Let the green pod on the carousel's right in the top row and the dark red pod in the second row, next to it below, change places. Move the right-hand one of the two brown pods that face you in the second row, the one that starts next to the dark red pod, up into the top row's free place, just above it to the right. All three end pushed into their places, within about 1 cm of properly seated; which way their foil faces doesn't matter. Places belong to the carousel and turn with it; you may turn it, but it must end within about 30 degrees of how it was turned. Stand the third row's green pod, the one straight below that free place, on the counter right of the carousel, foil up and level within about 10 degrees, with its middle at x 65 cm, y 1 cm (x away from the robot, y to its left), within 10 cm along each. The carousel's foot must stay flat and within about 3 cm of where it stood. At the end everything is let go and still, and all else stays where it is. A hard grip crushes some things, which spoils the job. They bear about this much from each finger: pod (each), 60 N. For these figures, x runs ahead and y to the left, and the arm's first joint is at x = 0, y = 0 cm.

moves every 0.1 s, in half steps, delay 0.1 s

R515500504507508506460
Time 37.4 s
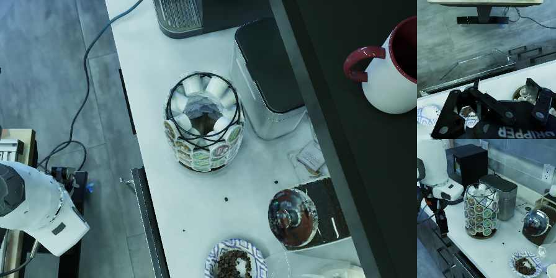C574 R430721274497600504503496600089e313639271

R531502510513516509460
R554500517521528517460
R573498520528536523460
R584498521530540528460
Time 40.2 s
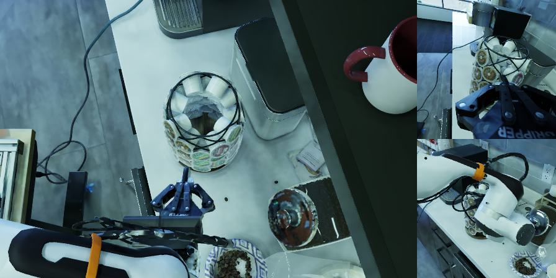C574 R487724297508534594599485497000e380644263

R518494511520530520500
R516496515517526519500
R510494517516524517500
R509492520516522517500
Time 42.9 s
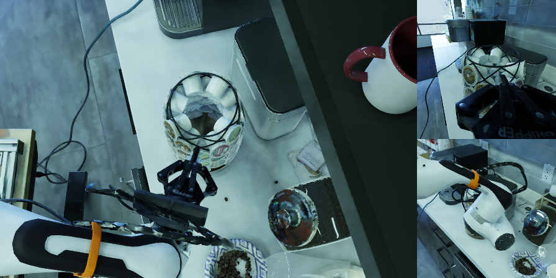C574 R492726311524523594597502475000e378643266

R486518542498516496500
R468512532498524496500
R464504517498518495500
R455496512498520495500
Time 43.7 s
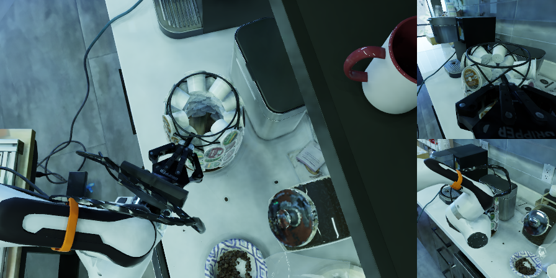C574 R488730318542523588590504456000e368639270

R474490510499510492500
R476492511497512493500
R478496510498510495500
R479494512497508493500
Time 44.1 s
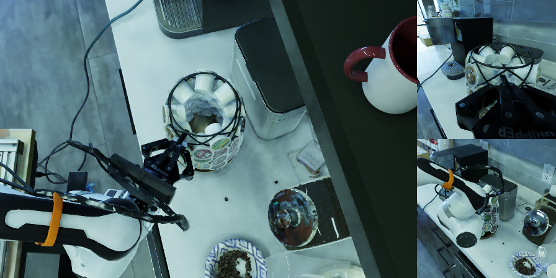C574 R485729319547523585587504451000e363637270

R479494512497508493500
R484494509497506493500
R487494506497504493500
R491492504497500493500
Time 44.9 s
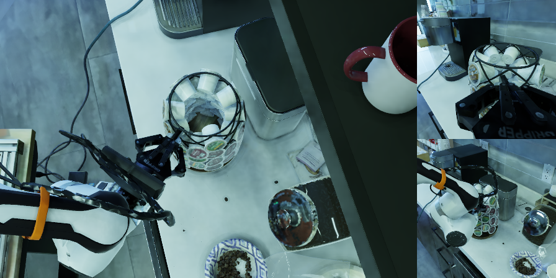C574 R483729321551523583585502447000e359636271

R496496502
hold
hold
hold
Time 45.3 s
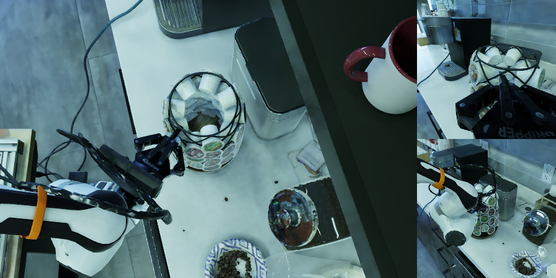C574 R482728321551523583585500447000e359636271

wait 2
R496498491
R490496483
R479492463
R470486448
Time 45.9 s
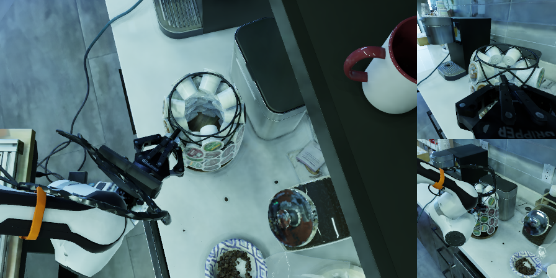C574 R482729320552523582585500447000e358636271

R482484436500480500540
R498482433503462501540
R526488436504450505540
R553498443503444507540
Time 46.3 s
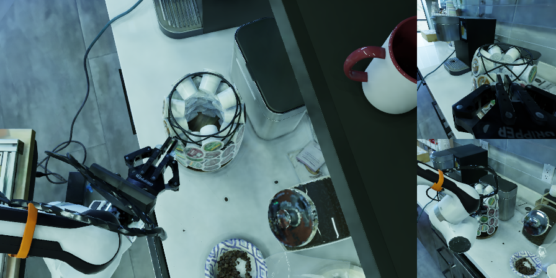C574 R478725310541523588591496459022e360637268

R575516457502442510540
R585528470500440511540
R591536483500438511531
R592536489500436511521
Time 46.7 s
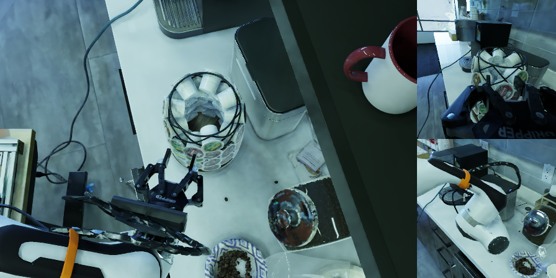C574 R486723306516523596599495484062e377644265

R587536498499438512511
R578536502499444512500
R560532501499458512500
R543530507499468512500
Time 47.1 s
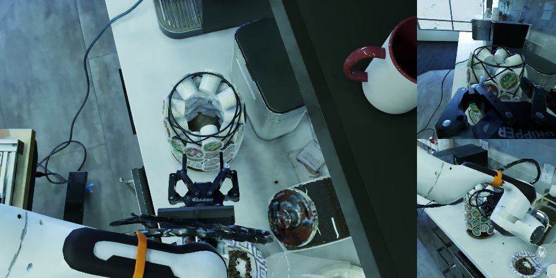C574 R497725308492523597599496509073e396656262

R526526508499474512500
R517520508498478510500
R508516507498484510500
R502516505498490510500
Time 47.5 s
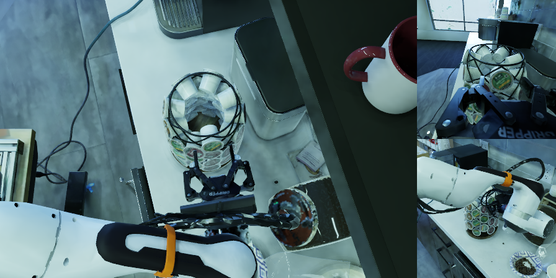C574 R500727311483522596598496518073e403664262

R498516505498492510500
R496516502496494511500
R495518502496494511500
R495518504496494511500
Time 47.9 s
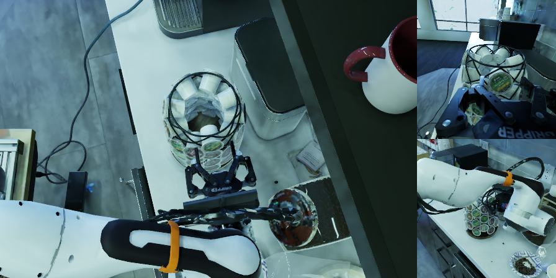C574 R500727313482522596598496519073e404665262

R496518502496494511500
R497518499496496511500
R498518496498496510500
R499518494498496510500
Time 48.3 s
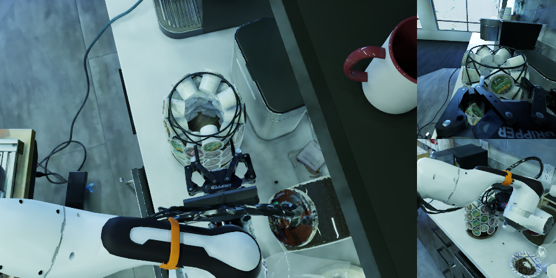C574 R499727314481522596598496520073e404665263

R499518494497496508500
R499518494497496508500
R500514496497496508500
R502508495498498505500
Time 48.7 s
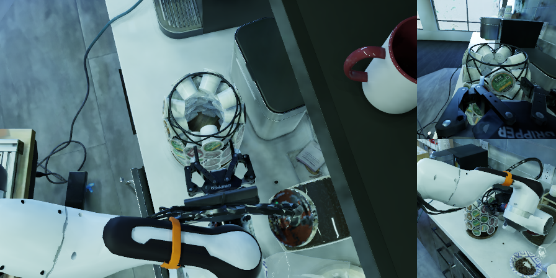C574 R499729313480523595598499521073e405666263

R500500496
R500496496
R498496496
R499496498
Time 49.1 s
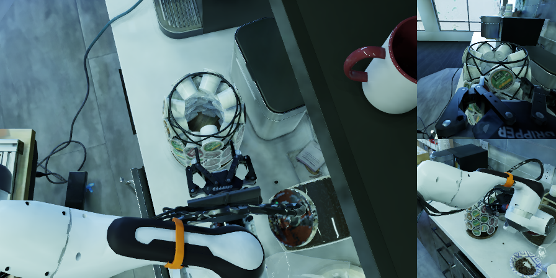C574 R500730313479523595598500521073e406667262

hold
hold
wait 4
R498500501500500500464
R498500501500500500464
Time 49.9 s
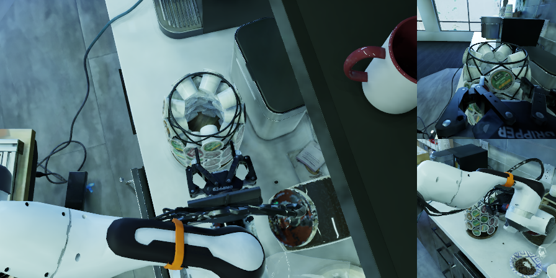C574 R500729313479523595598500521071e406667262

R498500501500500500467
R498500501500500500477
R500500500500500500488
R500502500500500500490
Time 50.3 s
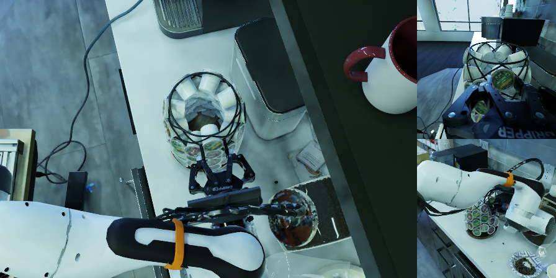C574 R499729313479523595598500522048e406667262

R500502500500500500490
R500502500500500500490
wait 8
R501500493500498500490
R503498488500496500490
R507494473500494500490
R511492462500494500490
R517488446
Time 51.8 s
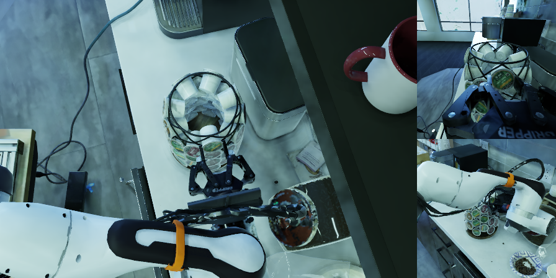C574 R499729311478523595597500523048e406668261

R520486438
R523484435
R523482435
R513486446498502501490
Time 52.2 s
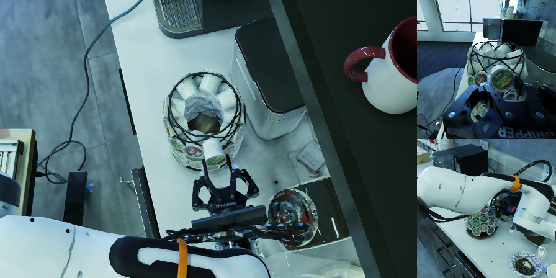C574 R501727302478522595597500523048e408671257

R503490457498508501490
R480492470498522501490
R459490477498534501490
R441486485499546498490
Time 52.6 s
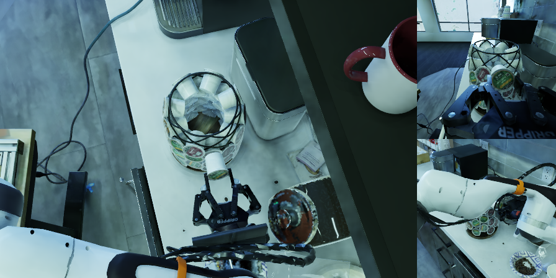C574 R501728295483523596598503517048e405668256

R426478492500556496490
R413476502499560494490
R404480511499562494490
R400484521499562494490
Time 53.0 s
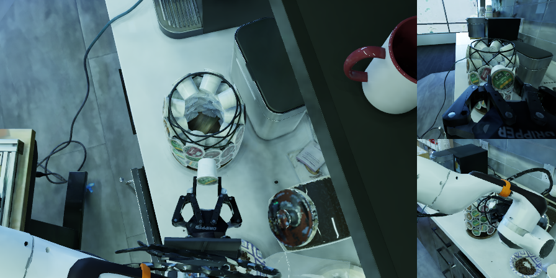C574 R495727294506523597600503493048e390653259

R398488527498562495490
R400492532498564495490
R407494533498560495490
R423494524496546495490
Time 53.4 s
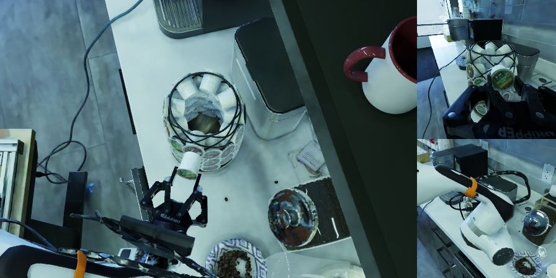C574 R485726298534523591594503465048e371641264

R434494523496538495490
R449494519496534495490
R462496517496532495490
R465498516496528495490
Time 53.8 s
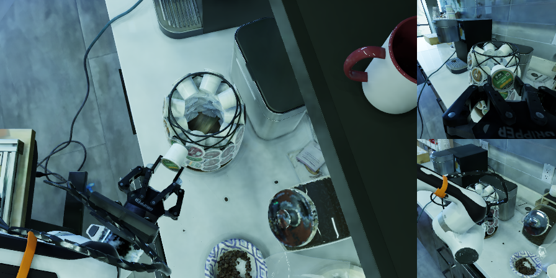C574 R478726302548523585587503451048e356636267

R472498511496524495490
R478498510496520495490
R484498509496518495490
R489498509496516495490
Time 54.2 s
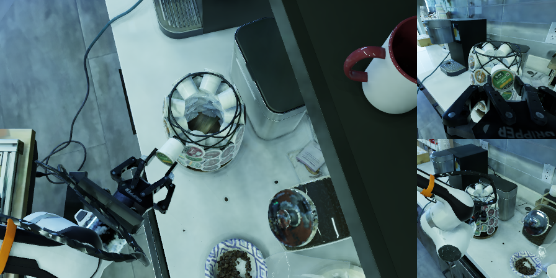C574 R475726305554523581582503444048e349635269

R490500511496516495490
R492500506496514495490
R491500500496510495490
R491498495496508495490
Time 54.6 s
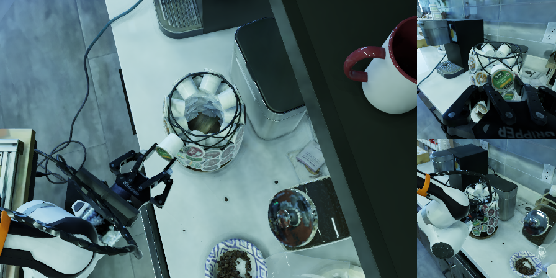C574 R475726307557523579580503441048e347634270

R494498492496508495490
R494498492496508495490
R494498492494508496490
R491498495497506497490
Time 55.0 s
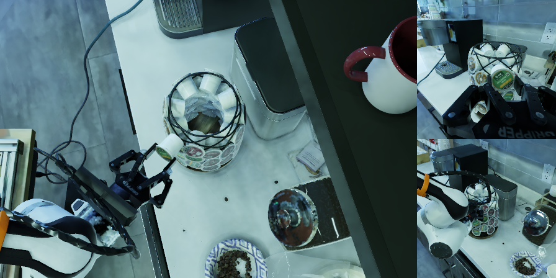C574 R475727307559523577579502439048e346634270

R493496499
R496498500
hold
hold
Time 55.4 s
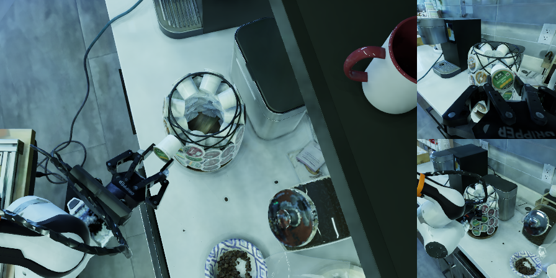C574 R474726306561523576578500437048e344634270

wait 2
R503502503
R502502505500502500490
R501504506500504500490
R499504507500506500490
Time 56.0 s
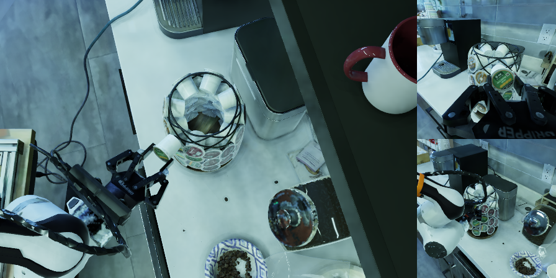C574 R474726307562523575577500437048e344634270

R497504508500506500490
R496502506500506500490
R499500507
R502498510
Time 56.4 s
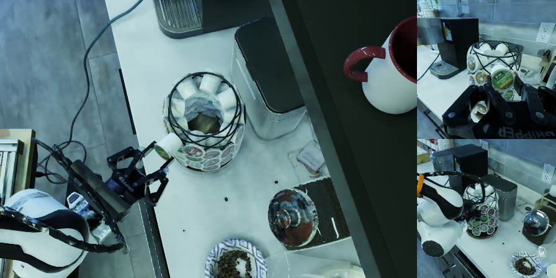C574 R474727308564523574575501434048e344634271

R508498512
R511500515
R516502517
R522504519
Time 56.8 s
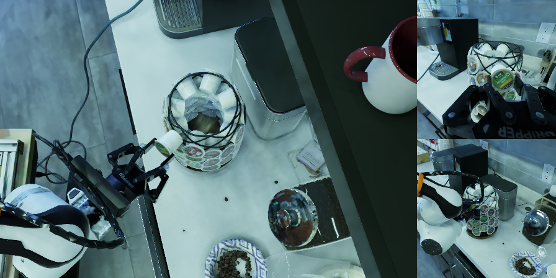C574 R474727310564523573575501434048e344634271

R527508521
R531510521
R532510516
R531512515
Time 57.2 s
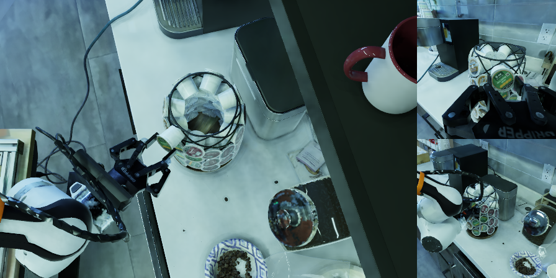C574 R476727313564522573575500434048e345634271

R531512515
R530510517
R529510515
R528510514
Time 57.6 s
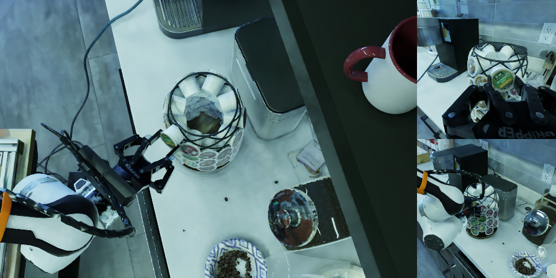C574 R478728315564523573575500434048e347634272

R526508508
R521508503
R520506500
R518504501
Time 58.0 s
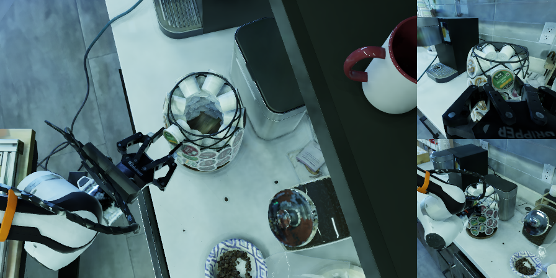C574 R478728316564523573575500434048e349635272

R518504501
R516504502
R516504502
R512504501
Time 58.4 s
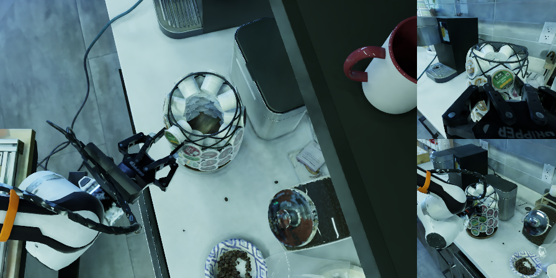C574 R480729316564523573575500434048e350635272

R507504501
hold
hold
R494500501
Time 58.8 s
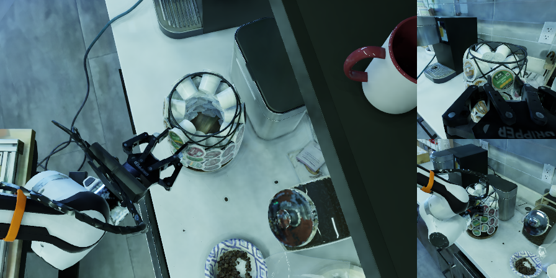C574 R481729316564523573575500434048e352635272

R494500501
R494500501500500500526
R494500501500500500526
R494500501500500500525
